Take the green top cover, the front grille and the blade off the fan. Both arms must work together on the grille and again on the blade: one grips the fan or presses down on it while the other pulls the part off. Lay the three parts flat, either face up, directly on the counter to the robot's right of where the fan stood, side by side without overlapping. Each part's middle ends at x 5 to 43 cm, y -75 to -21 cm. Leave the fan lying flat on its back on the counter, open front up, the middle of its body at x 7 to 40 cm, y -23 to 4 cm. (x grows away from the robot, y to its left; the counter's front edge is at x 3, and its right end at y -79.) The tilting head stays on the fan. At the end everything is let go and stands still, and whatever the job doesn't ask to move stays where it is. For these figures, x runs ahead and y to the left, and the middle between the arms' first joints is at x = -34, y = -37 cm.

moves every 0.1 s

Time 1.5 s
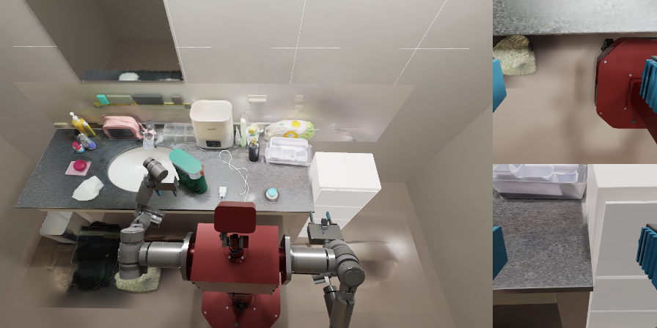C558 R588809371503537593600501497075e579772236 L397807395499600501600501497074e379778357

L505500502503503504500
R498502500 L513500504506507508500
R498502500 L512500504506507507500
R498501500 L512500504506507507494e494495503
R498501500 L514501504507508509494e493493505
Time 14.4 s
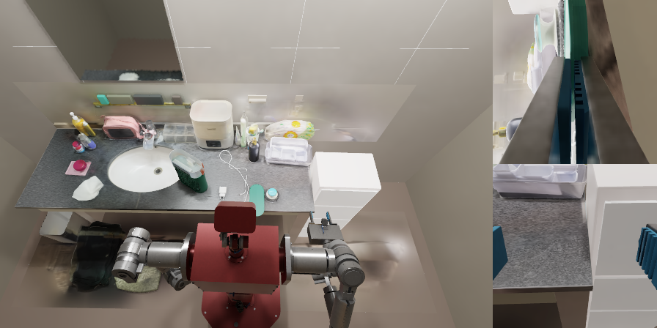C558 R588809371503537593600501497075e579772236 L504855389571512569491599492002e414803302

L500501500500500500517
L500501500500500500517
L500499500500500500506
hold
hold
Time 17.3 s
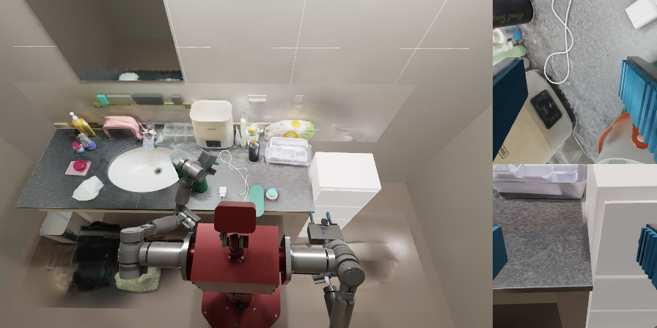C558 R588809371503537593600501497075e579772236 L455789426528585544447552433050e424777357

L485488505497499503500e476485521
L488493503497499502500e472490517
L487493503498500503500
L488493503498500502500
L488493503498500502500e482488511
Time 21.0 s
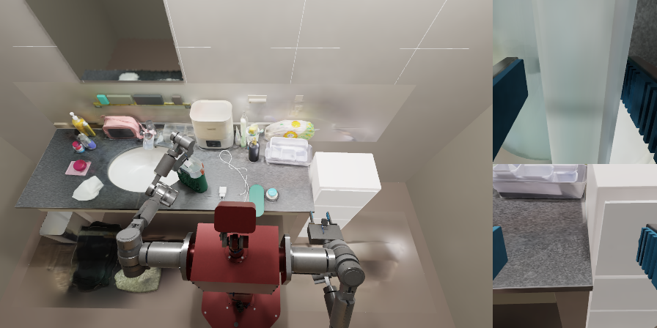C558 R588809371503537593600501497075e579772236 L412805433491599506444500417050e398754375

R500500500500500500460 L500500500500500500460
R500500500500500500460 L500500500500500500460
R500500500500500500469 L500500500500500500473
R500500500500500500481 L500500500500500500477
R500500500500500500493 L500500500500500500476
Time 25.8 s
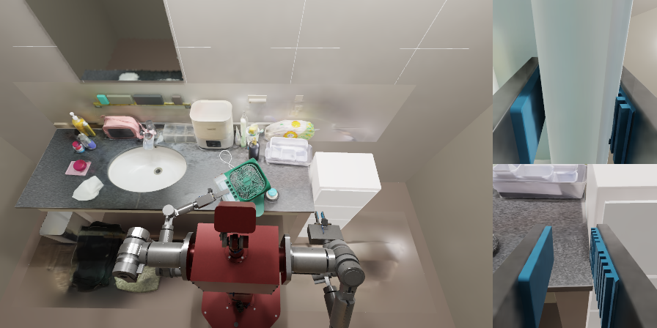C558 R588809371503537593600501497021e579772236 L473812402587503548516404476024e408803303

L483523493475485481490e503498465
L486519494482489487490e502498475
L492511496490494492490e502498487
L498503498497498497490e501499496
hold
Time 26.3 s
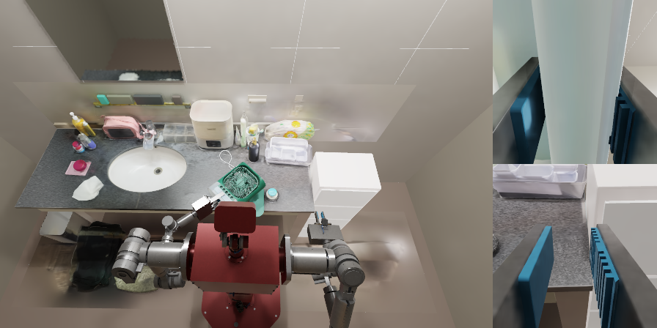C558 R588809371503537593600501497021e579772236 L468819401579502561502400501025e408802292

hold
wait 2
R498501502e500502502
R493502506500500503500e500507506
R485503512500499506500e499513511
R476505518500498508500e499520517
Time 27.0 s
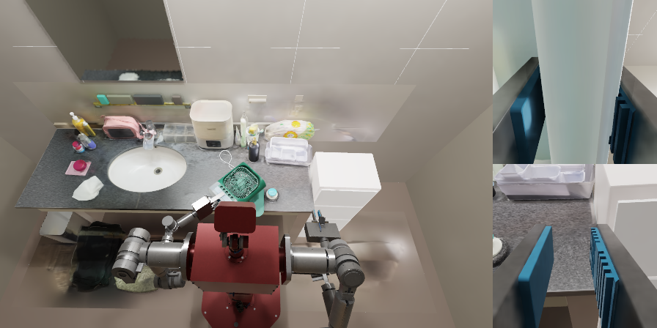C558 R584811374499537593600507498021e579777240 L468819401580502561502400501025e408802292

R467506524500498511500e499525523
R458504528499496512500e499528529
R450502530498493512500e498530536
R440498533498491512500e497531543
R432496532498489511500e497530548
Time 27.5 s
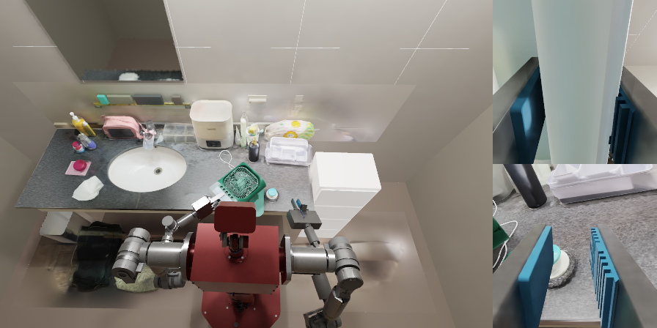C558 R557813391480538590595530509021e579792259 L468819401580502561502400501025e408802292

R425492529497486510500e497527554
R422488525497484507500e497524560
R420486519497483504500e497518563
R422486512496481500500e496512566
R426488504497480496500e496506568
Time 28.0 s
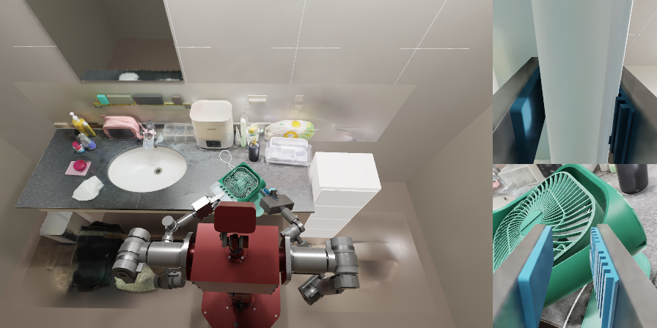C558 R514807402449542576585539535021e578802291 L468819401580502561501400501025e408802292

R434491500497481492500e496499568
R445494497498482488500e495493568
R458498496499483485500e496486565
R471503496499485482500e496481561
R484504499500488480500e495477556
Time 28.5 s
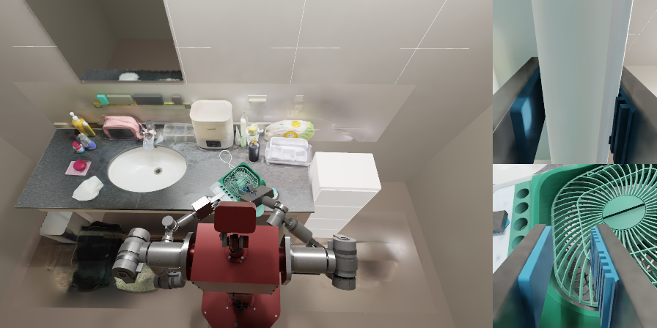C558 R490807401442560555578520560021e577796326 L468819401580502561501400501025e408802292

R494505502502491480500e496474550
R503505506502493480500e497473544
R510504508502495480500e496472538
R516502511503497482500e497473532
R516500511503499484500e498476525
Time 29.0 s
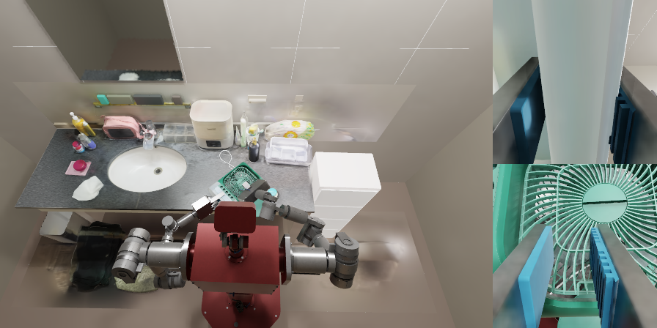C558 R493810404460576551573493568021e576783346 L468819401580502561501400501025e408802292

R515499510502500487500e497480519
R513498508502500491500e499486513
R507498504501500495500e500492507
R502499502e500497503
hold
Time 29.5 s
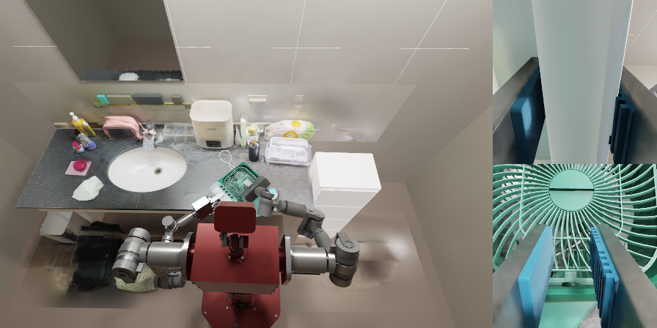C558 R499809407472580553571481567021e576777352 L468819401580502561501400501025e408802292

hold
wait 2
R503512501e507505496
R507536501e518513490
R509540500500500501500e520513488
R505520499e511507494
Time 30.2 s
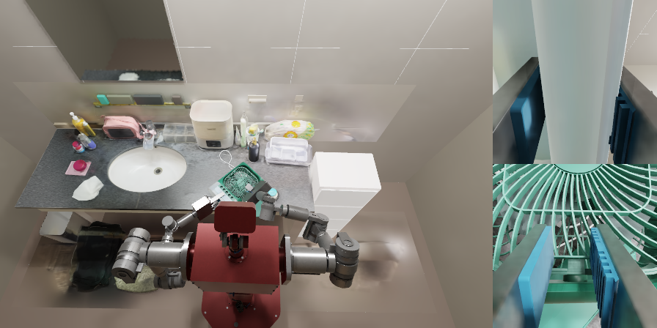C558 R500821406470580552571482568021e580780349 L468819401579502561502400500025e408802292

R502504500
hold
hold
hold
R500500500500500500520
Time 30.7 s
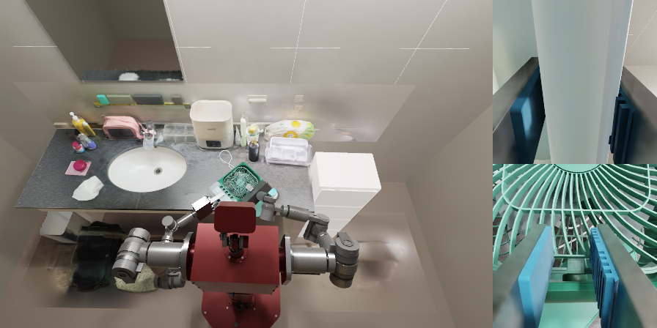C558 R501821407470580553571482568028e581780349 L468819401579502561502400500025e408802292

R500500500500500500520
R500500500500500500506
R500500500500500500505
R500500500500500500505
R500500500500500500505
R500500500500500500505
R500500500500500500505
R500500500500500500505
R499493499500500500505
R498485498500500500505
R498478498500500500505
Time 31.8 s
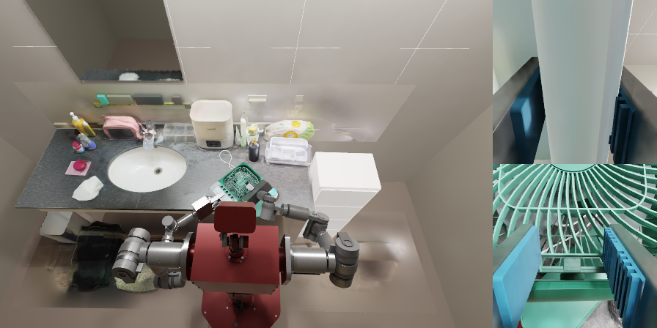C558 R501818406471580552572482567035e581779350 L468818400580501560501400500025e408802292

R497473497500500500505
R513469500500505501505
R530468504499511502505
R540469507499514503505
R545471508499514503505
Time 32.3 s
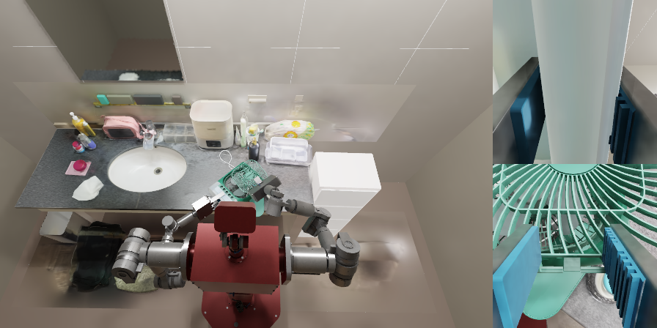C558 R514801407477580556582485555035e582775354 L468818400580501561501400500025e408802292

R546472509498514503505
R546471509498515503505e505498502
R546470509499515503505e502499502
R545470508499515504505
R545470508499515504505
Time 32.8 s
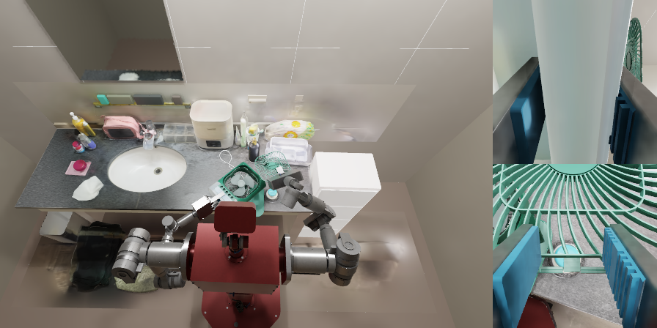C558 R539785411488580558595492530035e587772356 L468818400580501561501400500025e408802292

R546470509499515503505
R526483505499508501505
R505496501500501500505e496502500
R500500500500500500505e495504498
R500501500500500500505
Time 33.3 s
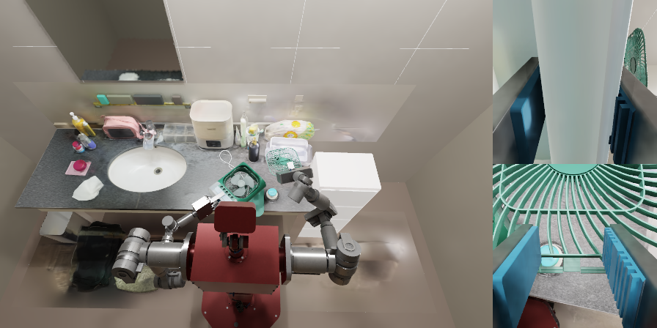C558 R548779412492581559598494520035e588770357 L468818400580501561501400500025e408802292

R500500500500500500505
R500500500500500500505
R501504501500501501505e501504497
R503515504499504503505e506510492
R507529508499507504505e512518485
R512543510499509504505e516526476
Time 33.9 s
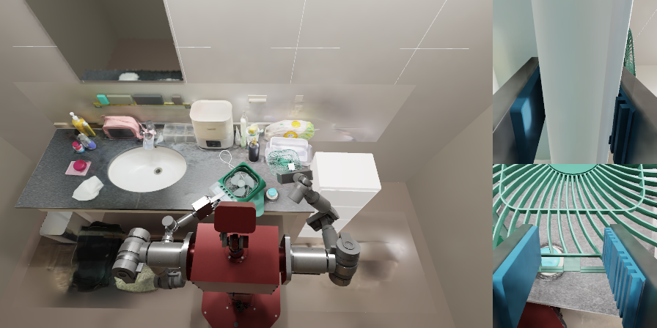C558 R550788415493581559599499513035e592775352 L468818400580501561501400500025e408802292

R517555509499511504505e520530468
R522565504499512504505e523531461
R526570499500510502505e526529455
R528574491500508500505e526525451
R528576482499506499505e525521448
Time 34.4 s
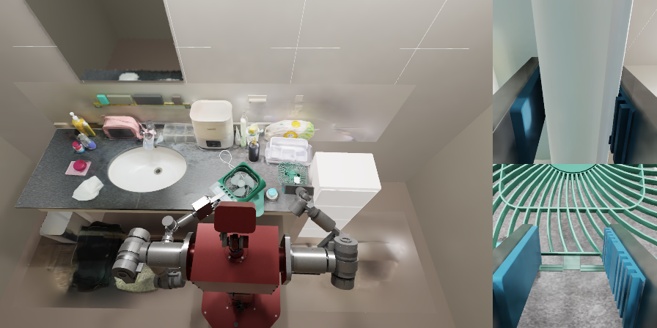C558 R563824414500580560600504494035e604790329 L468818400580501561501400500025e408802292

R527571475500503498505e525515448
R523564468500500497505e523509450
R518557464499498497505e520504456
R513547465498497498505e516501463
R508534471498497499505e512499473
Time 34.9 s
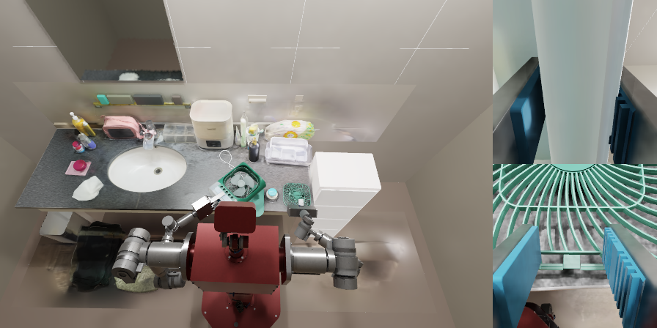C558 R572854397503581558600500495035e613794306 L468818400580501561501400500025e408802292

R505519482499498499505e507499484
R502507493499499500505e503499494
R500501499500500500505
R500500500500500500505
R500500500500500500505
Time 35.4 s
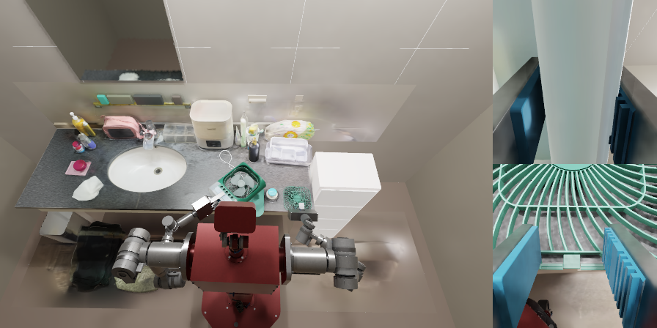C558 R573857395502581558600500496035e615793303 L468818400580501561501400500025e408802292

R500500500500500500505
R500500500500500500492
R500500500500500500492
hold
hold
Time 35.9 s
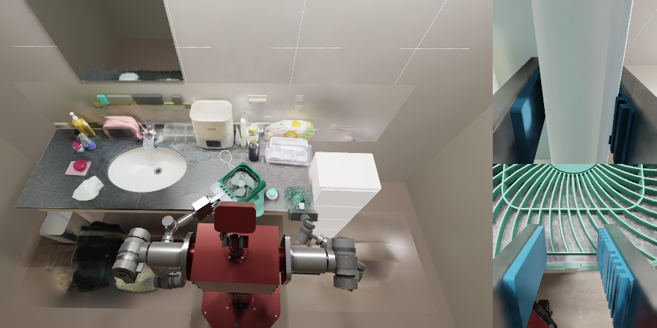C558 R573857395502581558600500496029e614793304 L468818400580501561501400500025e408802292

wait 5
R497487501
R494475501500499500500
R477471505500494498500
R461470509500490497500
R456469510500489498507
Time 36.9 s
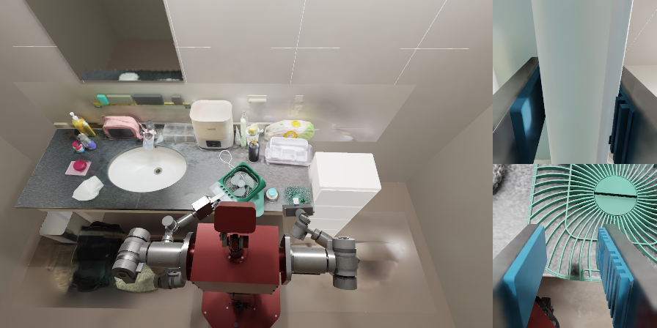C558 R561843397499582558600497506031e609794313 L468818400580501561501400500025e408802292

R456470510500489498507
R455470510500489497505
R455469510500489497500
R454469510500489497505
R454469510500489497500
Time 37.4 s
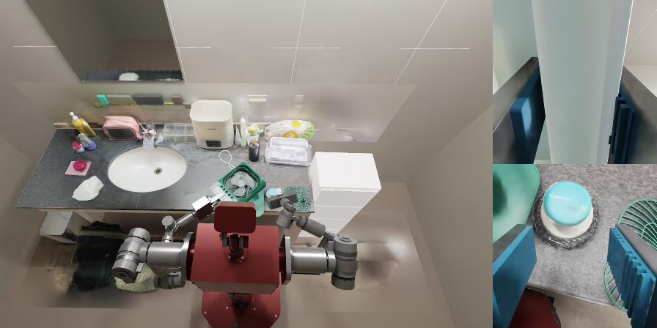C558 R537827403491582556596492527041e594791332 L468818400580501561501400500025e408802292

R453467511501488498500
R455469510500488498500
R454469510500489498507
R453469509500489497507
R454469509500489497505
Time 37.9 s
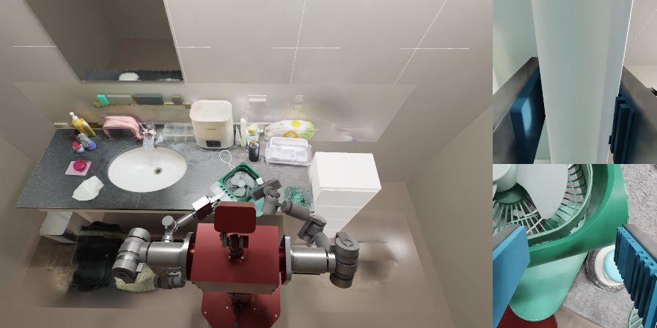C558 R513811410484583553587487547050e576779349 L468818400580501561501400500025e408802292

R455468509500489498500
R455469509500489497505
R454468509501488497500
R454469509500488498500
R455469509500489498500
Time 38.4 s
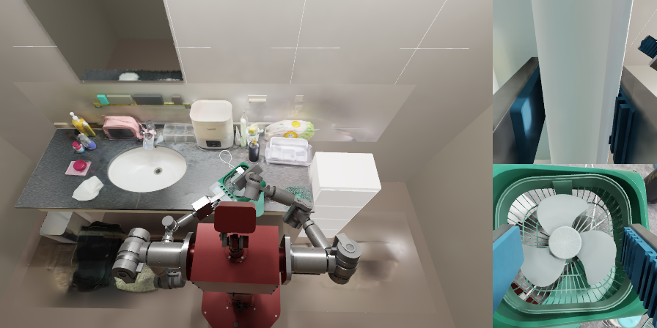C558 R489795416477585548574483565055e559762359 L468818400580501561501400500025e408802292

R475482505500494498500e484471508
R493495500e498489504
hold
hold
hold
R500509503e502504499
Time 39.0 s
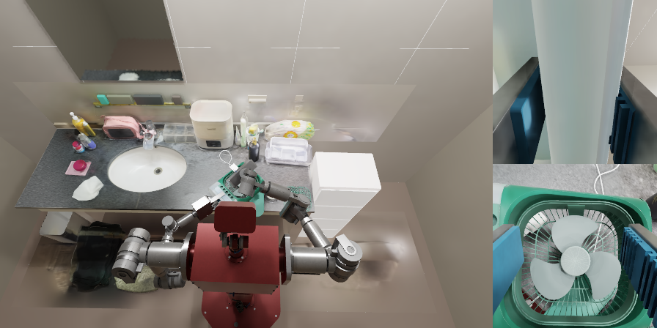C558 R484792416476585547571482568055e556757360 L468818400580501561501400500025e408802292

R502532510500501501500e508514496
R506557514e514524493
R510570512e516528490
R511566506e514526489
R508546501e509517492
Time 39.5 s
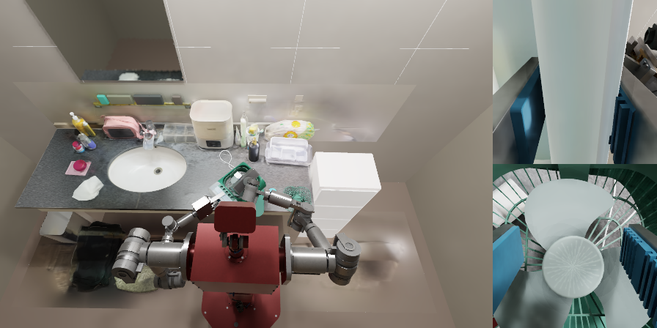C558 R488822421476585547572483568055e562767356 L468818400580501561501400500025e408802292

R504519499e503506497
R502503500
hold
hold
hold
R500500500500500499469
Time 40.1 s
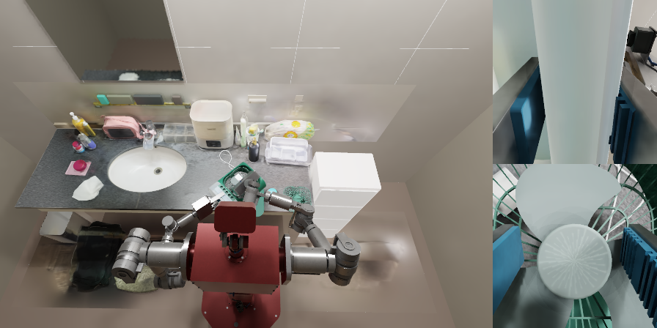C558 R489825421476585547572483568049e563769356 L468819400580501561501400500025e408802292

R500500500500500499469
R499500500500499500484
R500500500500500500484
R500500500500500500484
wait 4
R499493499
R498485498
R497477497
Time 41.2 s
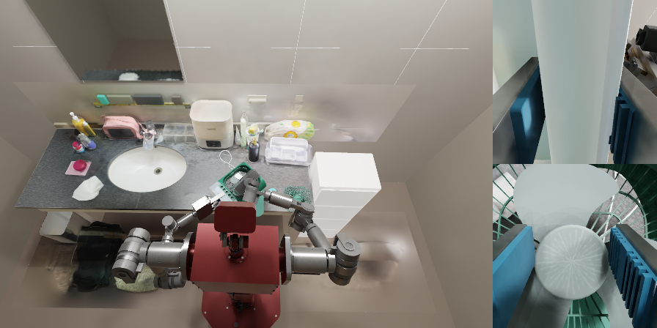C558 R488820421476585547571482568042e563767357 L468818400580501560501400500025e408802292

R496472497
R499466498500501500490
R503461500
R519465511500506501490
R535469521499511503490
